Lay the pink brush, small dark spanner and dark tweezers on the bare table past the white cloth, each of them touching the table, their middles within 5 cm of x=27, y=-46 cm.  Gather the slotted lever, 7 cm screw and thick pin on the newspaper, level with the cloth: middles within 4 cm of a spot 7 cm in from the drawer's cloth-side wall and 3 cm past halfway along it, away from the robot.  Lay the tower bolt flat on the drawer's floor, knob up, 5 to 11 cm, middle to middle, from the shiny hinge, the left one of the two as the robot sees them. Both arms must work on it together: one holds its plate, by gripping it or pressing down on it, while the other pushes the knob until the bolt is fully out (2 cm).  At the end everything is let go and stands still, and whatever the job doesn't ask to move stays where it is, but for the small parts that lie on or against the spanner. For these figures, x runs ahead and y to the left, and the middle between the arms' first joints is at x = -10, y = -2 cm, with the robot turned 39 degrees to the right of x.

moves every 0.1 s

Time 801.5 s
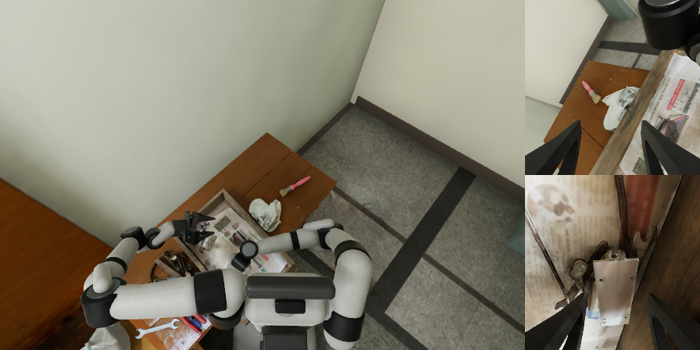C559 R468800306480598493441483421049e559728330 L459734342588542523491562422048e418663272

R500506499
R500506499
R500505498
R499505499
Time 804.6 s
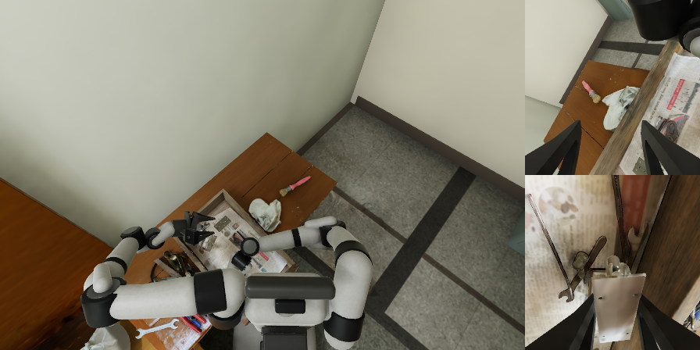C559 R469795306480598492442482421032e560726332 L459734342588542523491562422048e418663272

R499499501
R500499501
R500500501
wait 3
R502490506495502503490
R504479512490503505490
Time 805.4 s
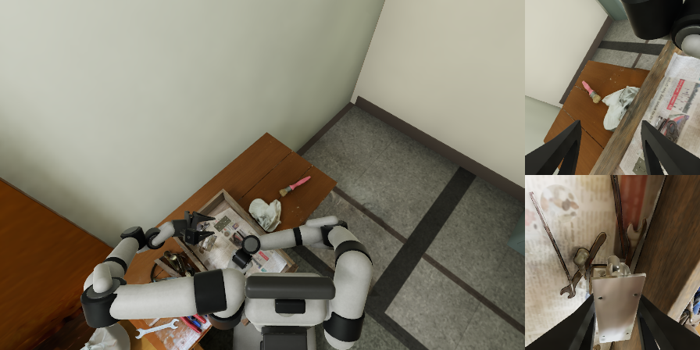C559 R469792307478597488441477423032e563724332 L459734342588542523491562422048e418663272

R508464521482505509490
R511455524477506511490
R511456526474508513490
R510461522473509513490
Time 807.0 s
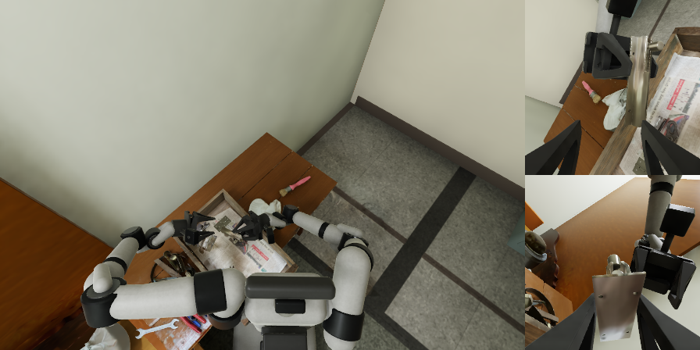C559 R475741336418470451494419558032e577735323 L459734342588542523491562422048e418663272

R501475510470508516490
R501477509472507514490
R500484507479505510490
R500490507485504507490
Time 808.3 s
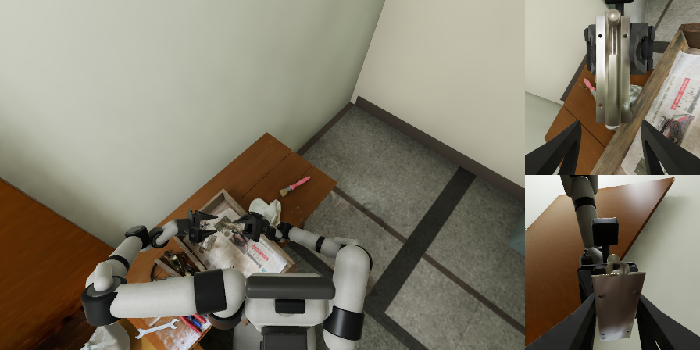C559 R475732340424440475515446583032e577742317 L462736345587542525492562422048e418664273

L523510505
L514507501
L507503499
L502501499
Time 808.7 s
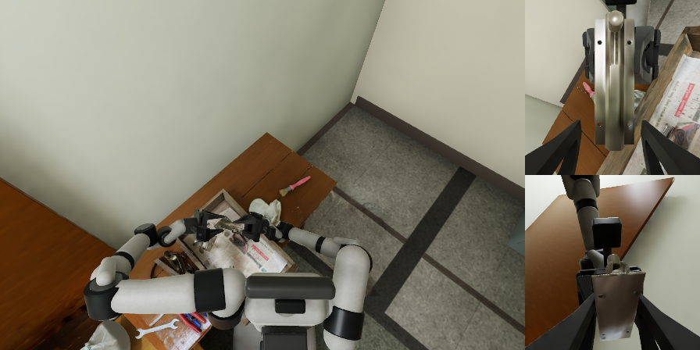C559 R475732340424440475515447583032e577743317 L466738346588542524492562422048e417664276

L502501499
L502501499
L502501499
L502501499
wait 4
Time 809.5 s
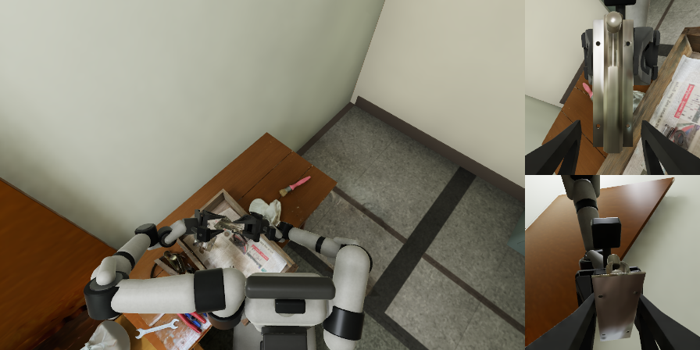C559 R475732340424440475515447583032e577743317 L467738346588542524492562422048e417665276

L500500500500500500460
L500500500500500500460
L500500500500500500465
L500499500500500500469
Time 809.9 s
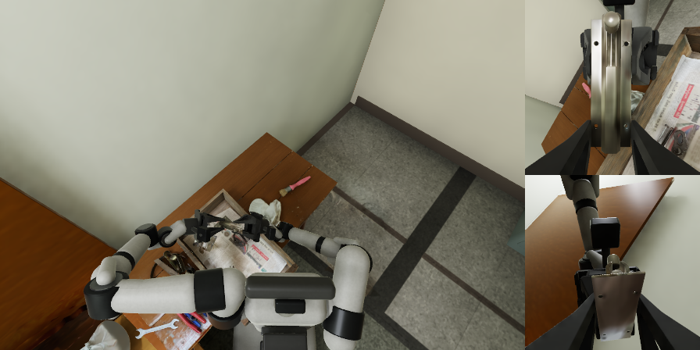C559 R475732340424439475516447583032e577743317 L467738345588542524492562422031e417665276

L500499500500500500469
L500500500500500500469
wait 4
R500500500500500500518
R500500500500500500518
R500500500500500500517
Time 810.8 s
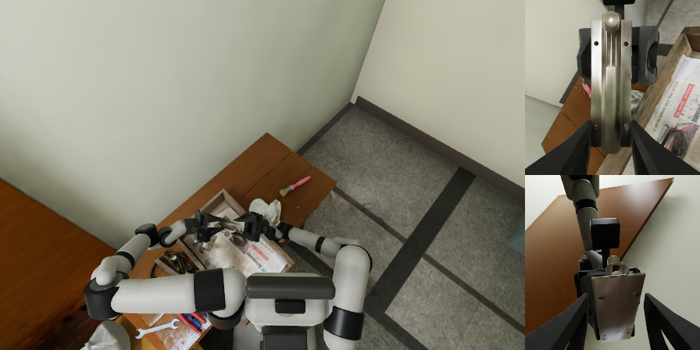C559 R475732340424439475516447583046e577743317 L467738346588542524492562422031e417665276

hold
hold
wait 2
R505505501505500495500 L491495497
R510510503510500491500 L482491495
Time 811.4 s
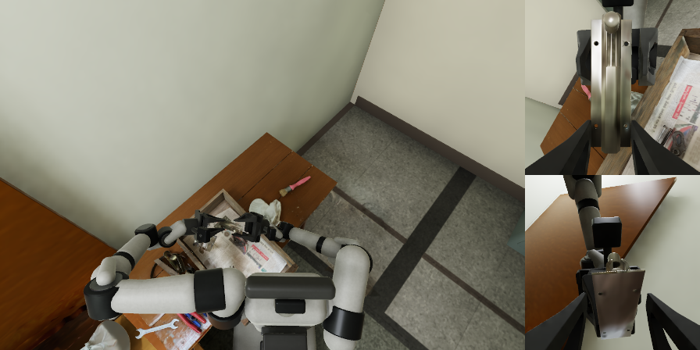C559 R476733340423442473514444582048e578742317 L466738344588542522491561421031e417664276

R511518501519501484500 L476494495500501502490
R508522498525501480500 L472499498500502505490
R507523493528500478500 L482513500499507509490
R507525494529500477500 L490526503497510513490
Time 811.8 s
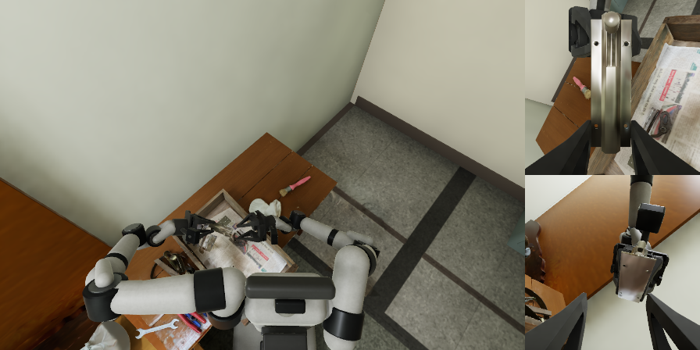C559 R478740338412471461499422562048e586736318 L457739343586548519485560421031e417664275

R507524495529500476500 L498542505495516518490
R507524496529501476500e524482496 L500551508495519521490
R508524495529501477500e522483494 L500556509495520522490
R508524495528501477500 L501556508495520522490
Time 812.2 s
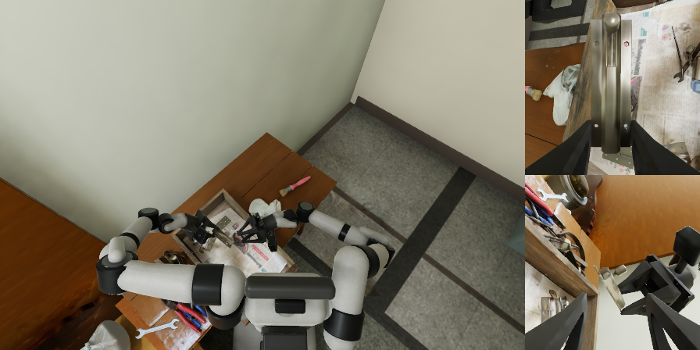C559 R480749336410517460471408527048e595729317 L457758344571570495450545426031e417669289

R508527494528500476500 L500556508495519522490
R507524494529500477500 L500556509495519522490
R503528495529500477495 L501556509495520522490
R499531494528500477495 L502556509495520523490
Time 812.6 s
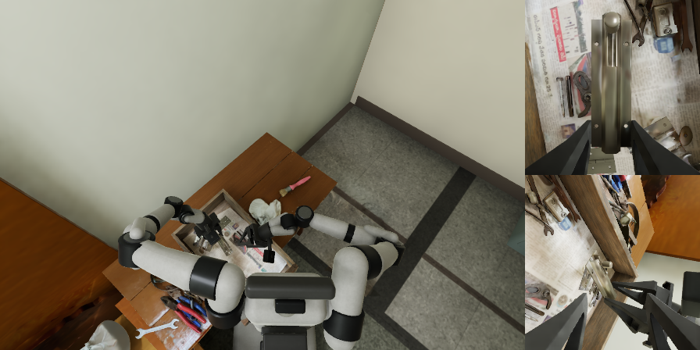C559 R482762332425563479438422488045e599722316 L456784347536589472419516444031e422679307

R491534495528500477486e488510503 L503554508496516518490
R484533493528500478489e478519506 L503553507497512513490
R478532491528499479483 L500544504498506507490
R478534489527499479489 L500535501499502503490
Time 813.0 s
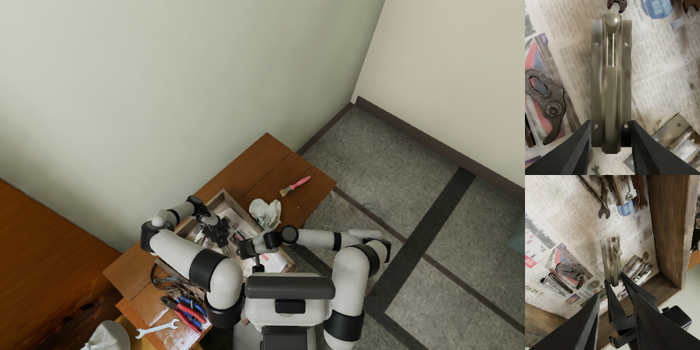C559 R477778330452587510417458463024e590727319 L456803348517592464410500457031e428691318

R477534494528500480483 L501524502
R477534493528500479490 L500518505
R478538492521499485492 L501509505
R478541494515499491500 L501503504
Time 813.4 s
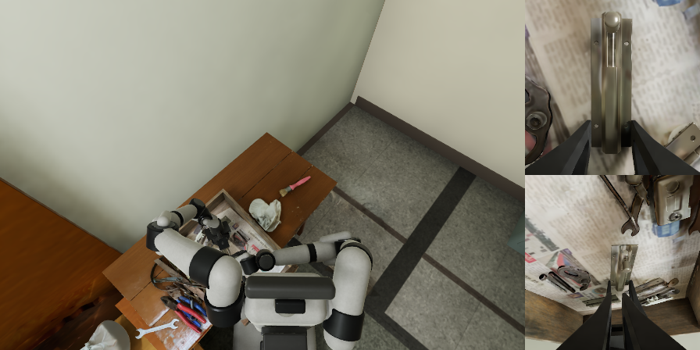C559 R470794328475588540411495455007e573736321 L456808347516592464410499457031e429695320

R487538497507500495500 L499501504
R492531496 L499501504
R492512499 L499501504
R495504499 L499501504
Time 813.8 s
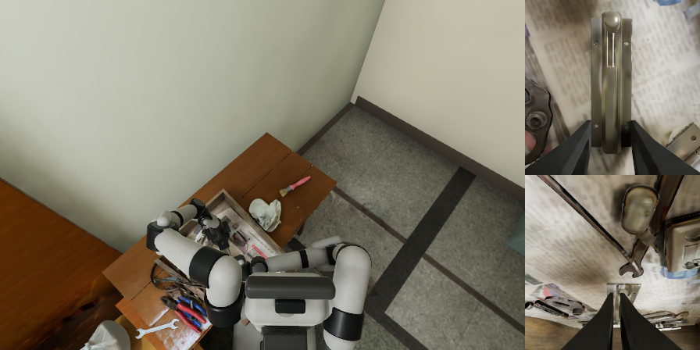C559 R468804327479588543410501456006e567741319 L456808348517592464410499457031e429695320

R497499499 L499501504
R497499499 L499500504
R498499499 L499500504
R498499499 L499500504
R498499499 L499500504
L499500504
L499500504
L499500504
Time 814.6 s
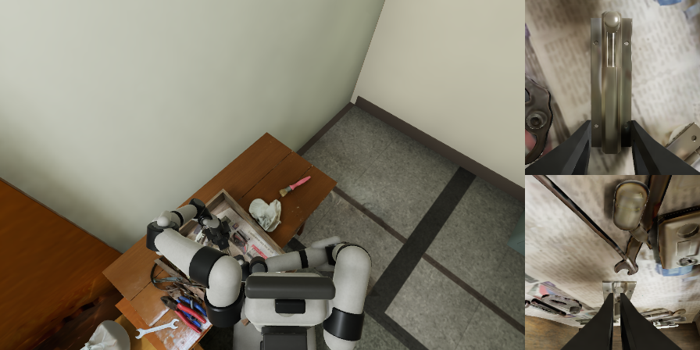C559 R467804327478588543411500455006e567741319 L456808348517592464410499457031e429695320

L499500504
R498500503 L499500504
R496501507 L499500504
R494501509 L499500504
R495501509 L499500504
R497500506 L499500503
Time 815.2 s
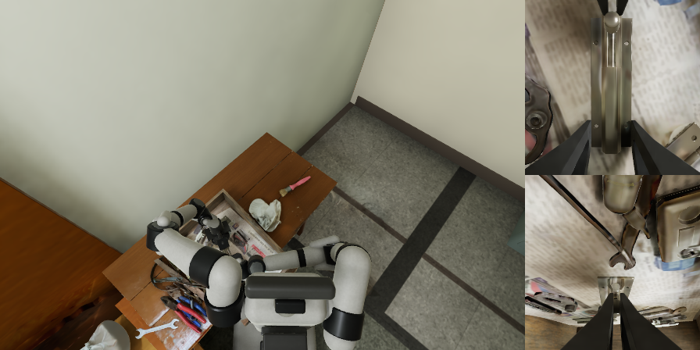C559 R465804329478587544411500455006e565741320 L456809348517592464410499457031e429695320

R498500505 L499500503
R498500506499501500500 L499500503
R497500508 L499500504
R497500507 L499500504
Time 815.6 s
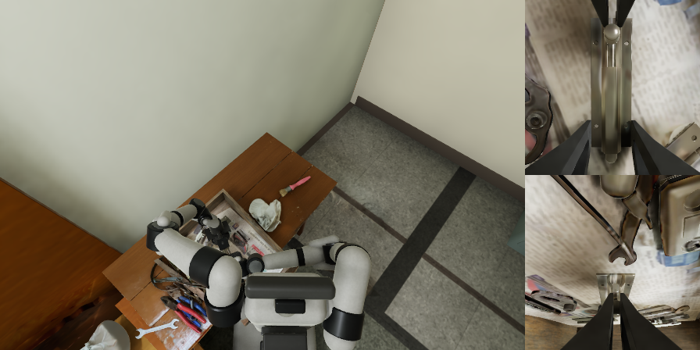C559 R464804331478587544410499456006e564741320 L456809348517592464410499457031e429695320

R497500506 L499500503
R498500505 L499500503
R498500505 L499500503
R498500505 L499500503
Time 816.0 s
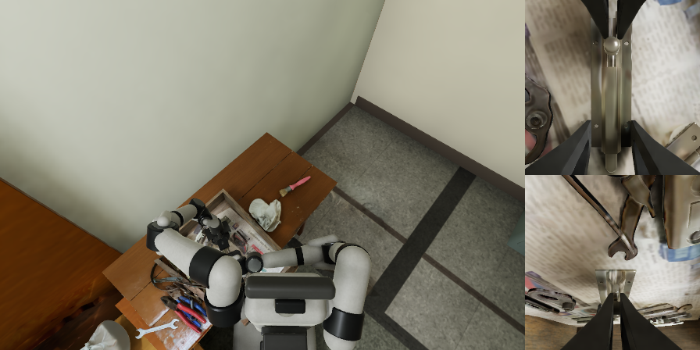C559 R463804332478587544410499456006e563741320 L456808348517592464410500457031e429695320

R498499506 L499500503
R498499506 L499500503
R497499507 L499500503
R497499507 L499500503
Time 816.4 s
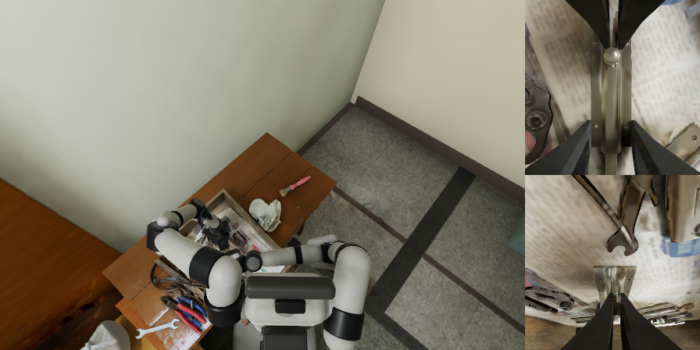C559 R463805334478587543410499457005e563741321 L456809348517592464410500457031e429695320

R497499507 L499500503
R498499506 L499500503
R498499506 L499500503
R499499506 L499500503
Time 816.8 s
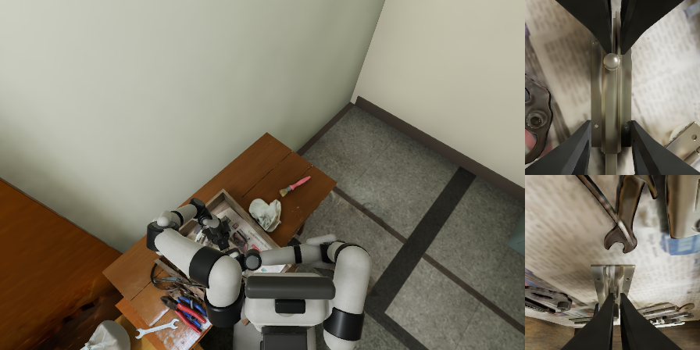C559 R462805334478588543410499456005e562741321 L456808348517592464410500457031e429695320

R499499505 L500500502
R499498505
R500498505
R500498505
R500498504
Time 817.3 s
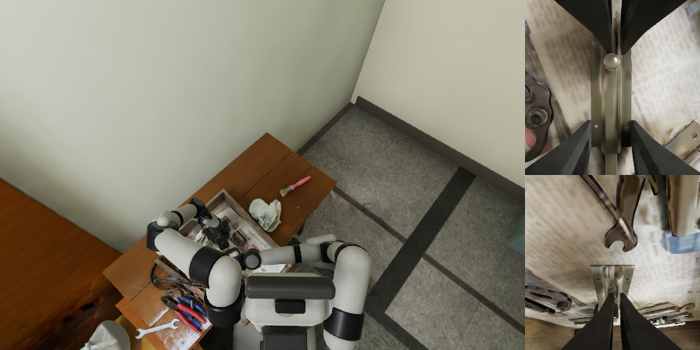C559 R462805335478588542410499456005e562741321 L456808349517592465410500456031e429695320

R500499503
hold
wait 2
R504493492
R508486483
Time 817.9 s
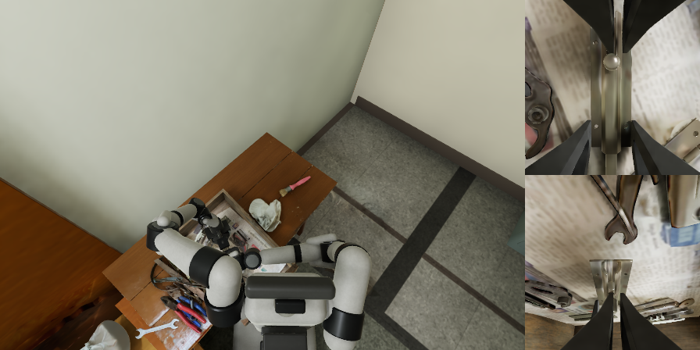C559 R462804335478588543410498456005e562740321 L456808349517592465410500456031e429695320

R516485467489502494512 L500500499499500499514
R523492456479504488512 L500500499499500499511
R523495450472505486516 L498487501500500500510
R521497449470506486509 L499474503
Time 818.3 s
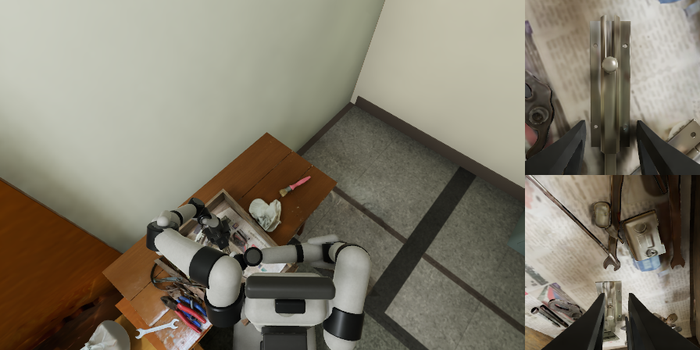C559 R468797319492598516408499462021e563741321 L457806349518592465410500456040e429695320

R519504452473504488506e497499501 L485456502494494495500
R516507459478503490500e497494506 L466447500488488492500
R511513477488502494500 L451446497484484491500
R507518485495500496500 L450447495482483489500
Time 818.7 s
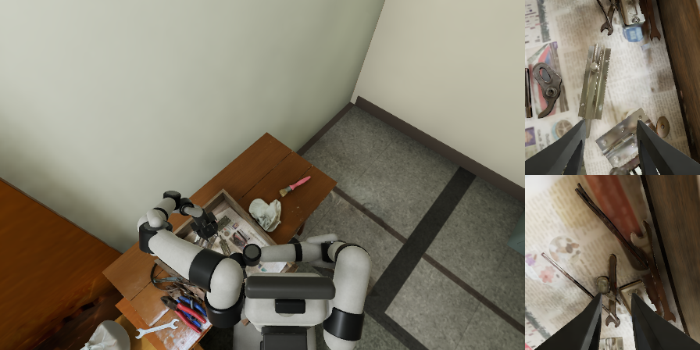C559 R472798307501600492406499466024e563741321 L448789348532583454417502444040e427689317

R505514490e497491507 L463460496486487491500
R503507492e497485512 L473473495490492493500
R502501497 L488488493494497496500
L494498496
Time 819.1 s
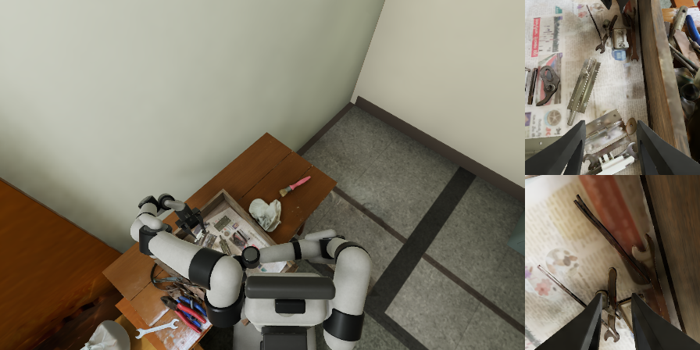C559 R473801305503600491407499465024e561737324 L437776348547571448425500434040e426692317

R503502497 L497500499
R503502497 L497499499
R503502497 L497499499
R502502498 L497499499
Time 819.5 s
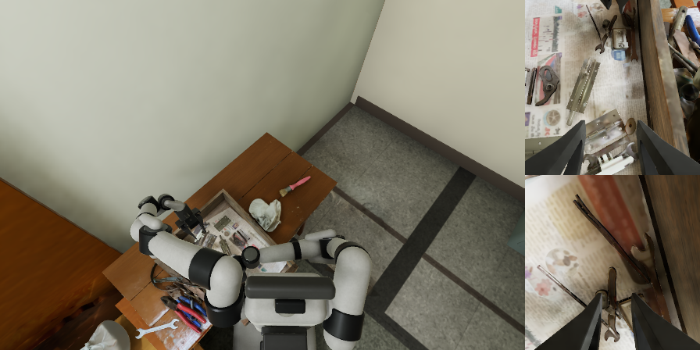C559 R473801305503600491406499465024e561737324 L437776348547571448425500433040e426692316

R501501498 L498500499
R501501498
hold
hold
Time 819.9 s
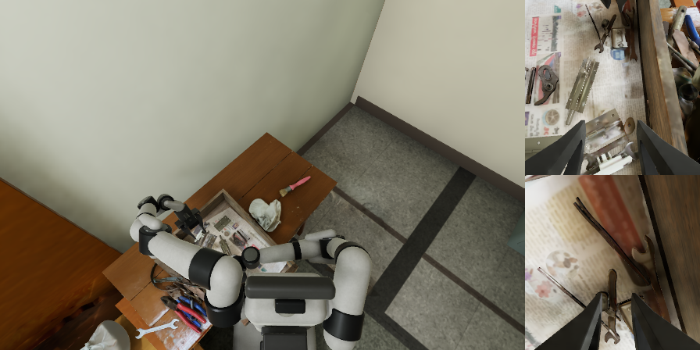C559 R473801304503599490406500465024e561737324 L437776347547571448425500433040e426692316

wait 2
R501504500
R501507501
R500507501e497489508
R499506499e495486510
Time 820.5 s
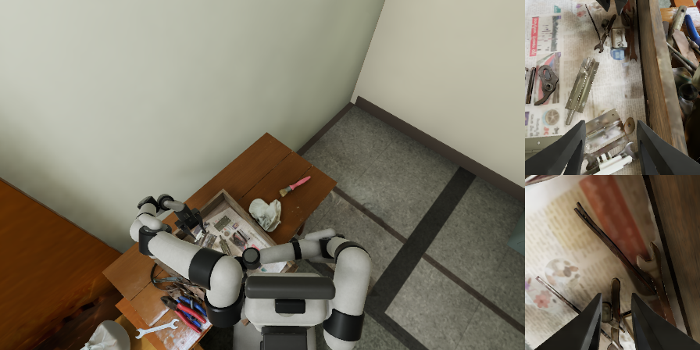C559 R474805303504599489406500465024e561736325 L437776347547571448425500433040e425692316

R499504502
R497502504
R498503503
R498502502e495490507
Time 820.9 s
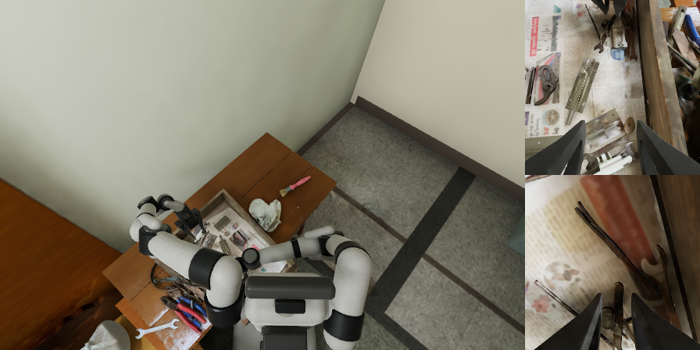C559 R475806304504599489406500466024e560734326 L437776347547571448425500433040e425692316

R497502500e494489508
R497502502
R497502502
R498504500
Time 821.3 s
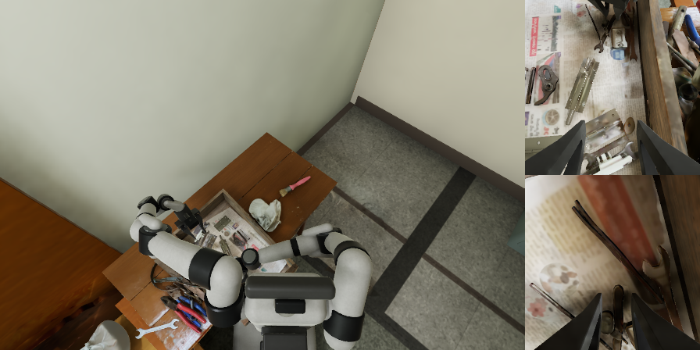C559 R475808304504599490406501466024e559732328 L437776347547571448425500433040e425692316

R498504500
R498504500e496494504
R497503499e495494504
R498504499
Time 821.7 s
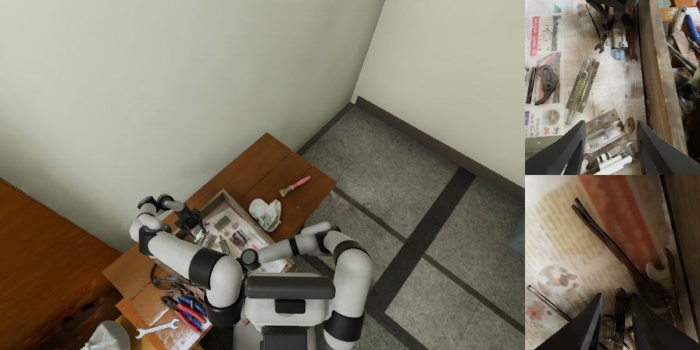C559 R474809304504599490406501465024e557730329 L437776347547571448425500433040e425692316

R499504500
R499503500
R500503500
R500503500
R500503500
R499503500
R500503500
R500503500
R500502500
hold
R500502500500499501477
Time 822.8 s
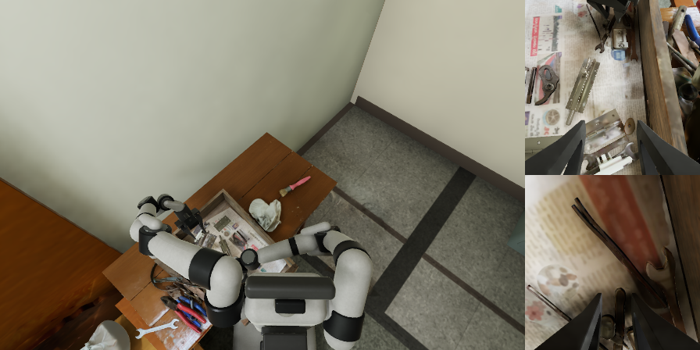C559 R474809304504599490406500465019e557730329 L437776347547571448425500433040e425692316

R499502500500499501477
R500502500500499500487
R501501500500500500494
R501502501500500500494
R501501500500500500494
R501495499494500499494
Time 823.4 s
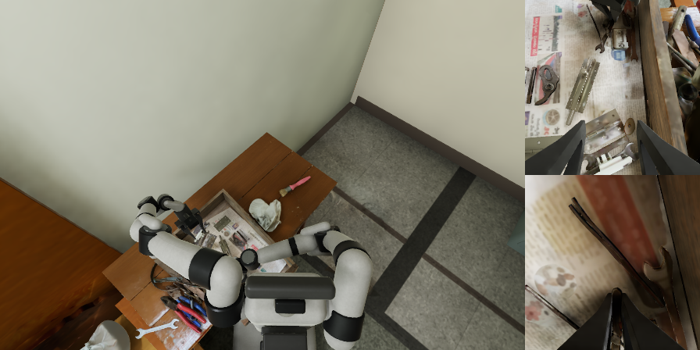C559 R474809304503599489406499465008e557730329 L437776347547571448425500433040e425692316

R502488497488500498494
R504485495483500498494
R504485495482500498494
R504485497482501499494e502494504
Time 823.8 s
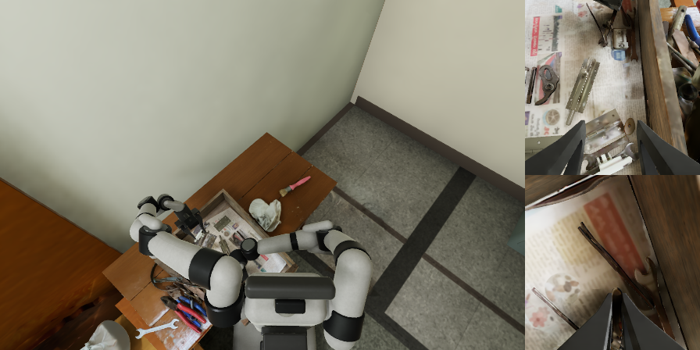C559 R475804301506594466406493467008e558730329 L437776347547571448425500433040e425692316

R503484498482501499494e500494505
R501485501484501500494
R499486504486502500494
R500492501492500500494
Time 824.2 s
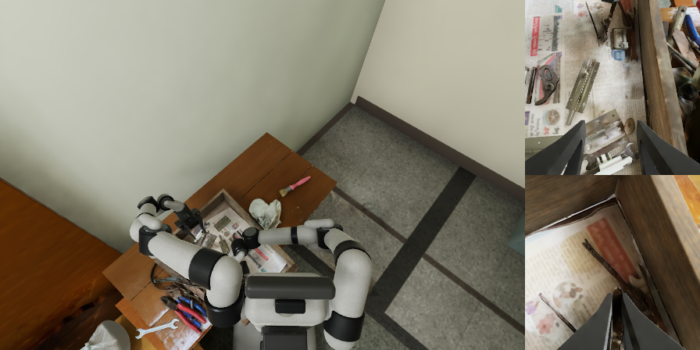C559 R475799301505585448405488471008e558729330 L437776347547571448425500433040e425692316

R499497500e499497502
R499498498e499496502
R498497500
R497496500
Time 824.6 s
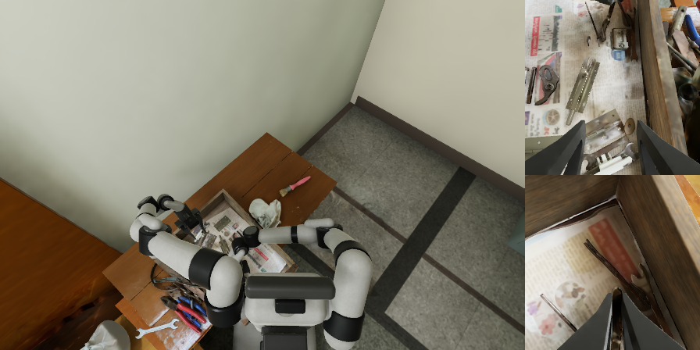C559 R476799301506584445405488472008e558728331 L437776347547571448425500433040e425692316

R498496500
R498497500
hold
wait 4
R506495511504504501494
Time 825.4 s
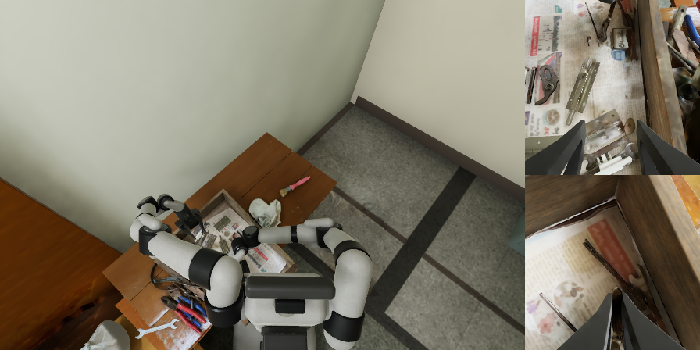C559 R475798301505584445405487471008e558728331 L437776347547571448425500433040e425692316

R512491521508508502494
R525487541515514501494
R534485557520519501494
R538480567522521502494
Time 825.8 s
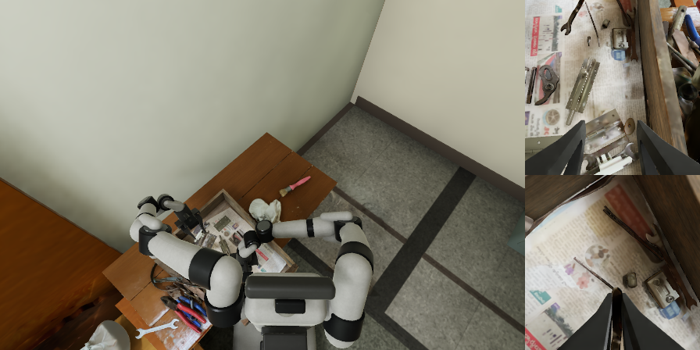C559 R481791312494591460403486483008e571719333 L437776347547571448425500433040e425692316

R540479567522521502494
R541485568518522500494
R541489568514522500494e540480484
R541497569509522499494e532491484
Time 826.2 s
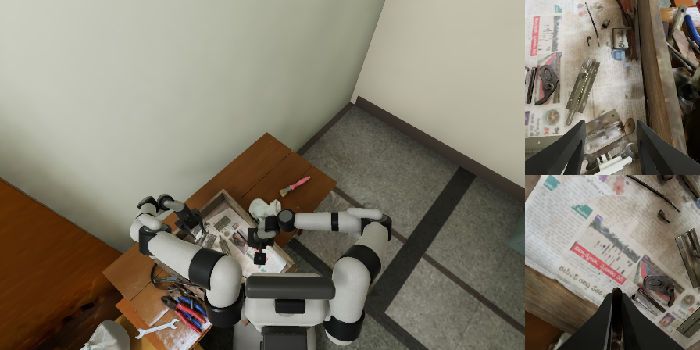C559 R497783341484598489402485509008e589705329 L437776347547571448425500433040e425692316

R542503565503522499494
R542509562500522499494
R543509563500522499494
R541508561499521499494
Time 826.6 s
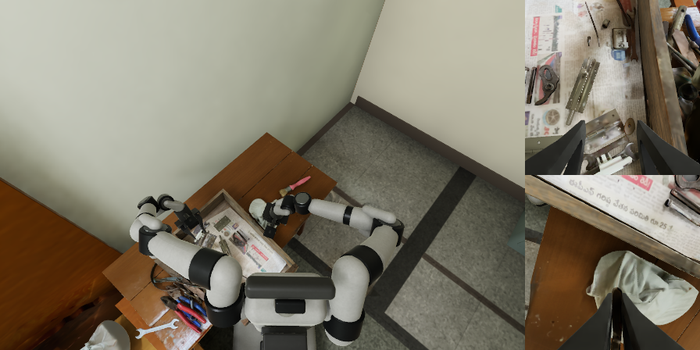C559 R510784364482598496407484534008e595704326 L437776347547571448425500433040e425692316

R540508559499521499494
R540509559499521499494e500514500
R538511558499521500494e496518502
R536521553498520499494
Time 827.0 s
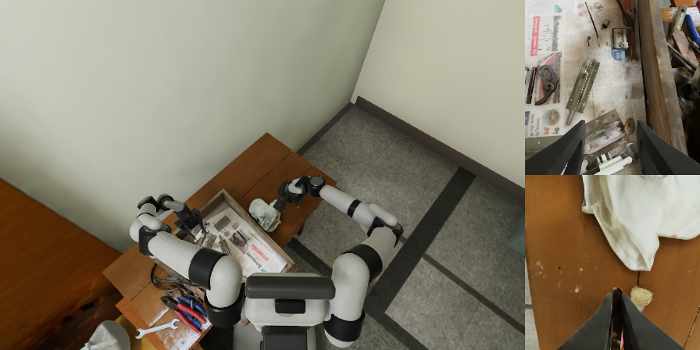C559 R528787393481598503424484563008e594708327 L437776347547571448425500433040e425692316

R533530549498519499494
R528539545498519500494
R525543543499519500494
R515541528499514500494
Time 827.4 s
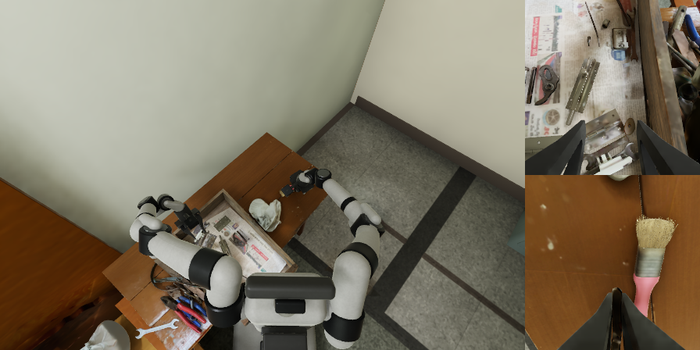C559 R542800412484598506444486581008e584716332 L437776347547571448425500433040e425692316

R506534517499509500494
R498527507499503501494
R497524502
R498516497
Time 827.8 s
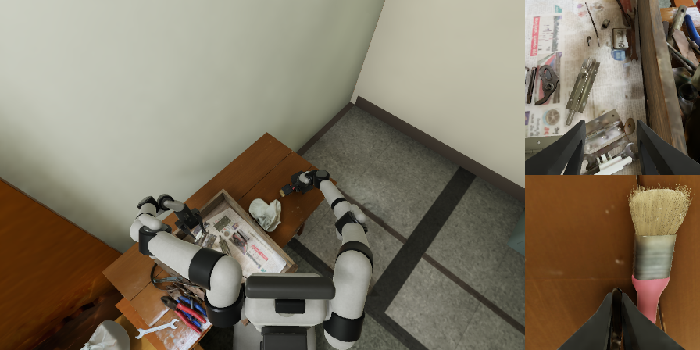C559 R543809416483598507448485584008e574719335 L437776347547571448425500433040e425692316

R499509496e498507498
R501503498
R503503498
R505504496
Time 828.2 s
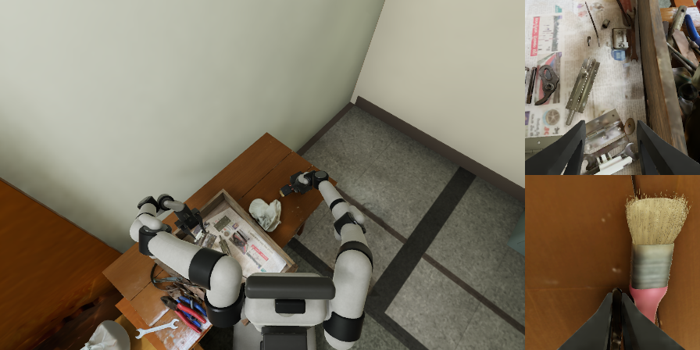C559 R541810416482598507448484584008e573721335 L437776347547571448425500433040e425692316

R505504496
R503503498
R503502499
hold
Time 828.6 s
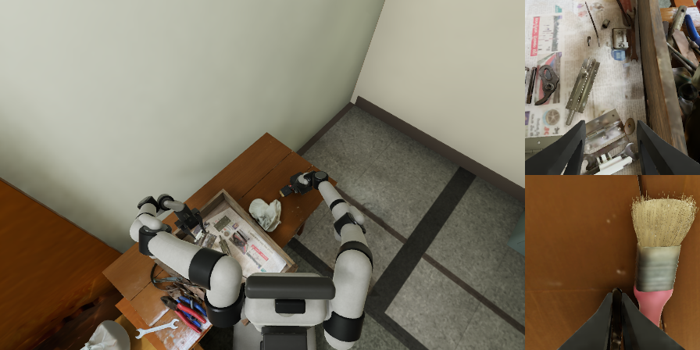C559 R542811415483598507448485584008e573721335 L437776347547571448425500433040e425692316

hold
hold
R501501500500501500514
R501501500500501500511
R501501500500500500509
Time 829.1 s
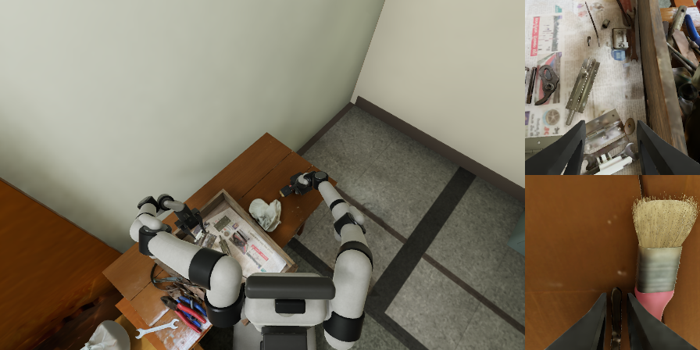C559 R542811415483598506448485584016e573721335 L437776347547571448425500433040e425692316

hold
hold
hold
R499487499
